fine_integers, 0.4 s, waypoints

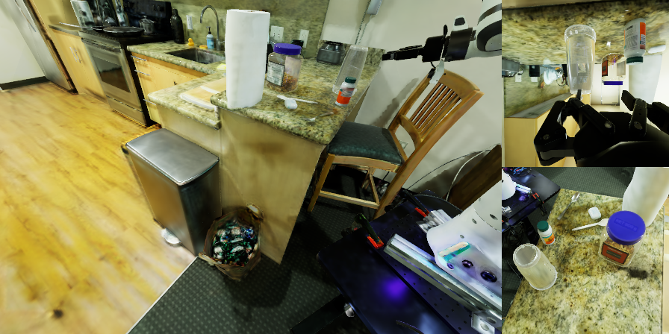R 549 -209 179, 86 40 -30, -41 91 2, 80. Camera 33 632 319, 66 -38 -65, -46 -89 6
54861,-20868,17901,-3877,18513,3123,8017

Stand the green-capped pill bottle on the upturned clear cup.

51688,-10660,13144,-4372,23978,1661,7989
